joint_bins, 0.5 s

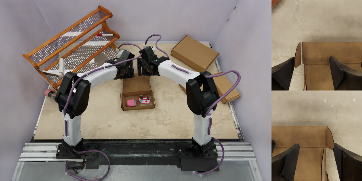R joints 32 117 90 -27 14 24, 440 -57 84, 61 10 -79, 9 -99 -6, 68. L joints -33 116 86 -27 -20 -34, 430 76 68, 61 1 -80, 10 -99 6, 69. Camera -114 13 861, 48 -1 -88, 0 -100 1

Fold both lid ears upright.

129 130 131 125 129 129 197 129 128 128 127 129 129 198
